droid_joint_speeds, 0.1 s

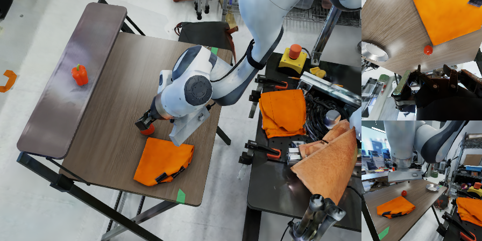R joints -1 38 17 -110 -80 149 107, 666 145 122, 48 -26 -84, 44 90 -3, 76. Camera 402 798 1173, 13 -52 -84, -97 -25 0

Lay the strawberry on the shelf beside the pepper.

[0.13, 0.35, -0.16, 0.28, -0.07, 0.01, 0.13, 0.14]
